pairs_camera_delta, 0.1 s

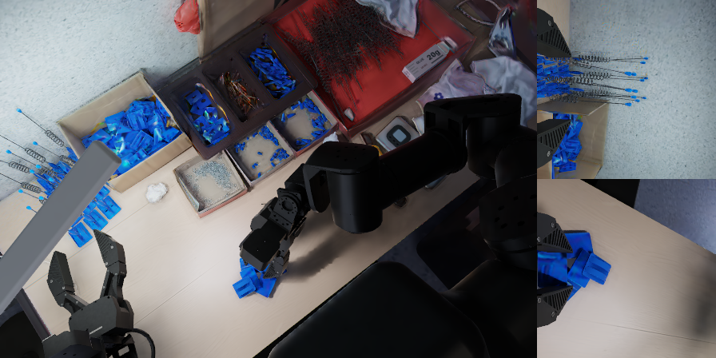R -19 173 900, -25 64 73, -81 -55 20, 40. L -328 112 773, -44 -79 43, 87 -49 -1, 73. Camera 943, 0 -23 -97

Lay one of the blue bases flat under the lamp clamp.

R: position x=+0 y=+0 z=+0 rotation rx=+0.0 ry=+0.1 rz=+0.1 grip=-4 | L: position x=+37 y=+12 z=-6 rotation rx=+6.0 ry=+13.0 rz=-0.5 grip=-40
